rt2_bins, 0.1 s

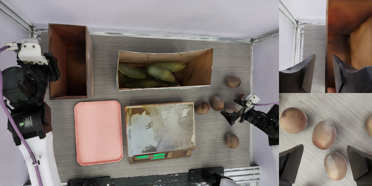R 378 -364 113, 50 43 -75, 63 -77 -1, 87. L 564 413 234, 85 1 -53, 1 -100 0, 36. Camera 455 204 852, -1 -17 -99, 0 -99 17

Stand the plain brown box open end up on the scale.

0 128 128 128 128 128 128 1 128 128 128 128 129 128 153
